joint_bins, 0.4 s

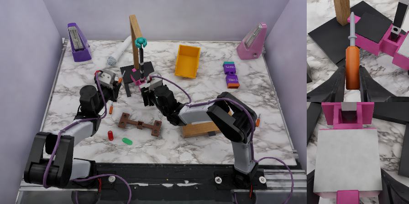R joints 50 116 60 39 20 4, 382 74 67, 82 48 -30, 51 -86 1, 50. L joints -8 73 23 45 17 1, 367 201 153, 89 -43 -11, -44 -90 0, 13. Camera -175 60 936, 50 -1 -87, 0 -100 1

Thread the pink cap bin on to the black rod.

128 123 130 121 128 128 116 128 128 128 128 128 128 0
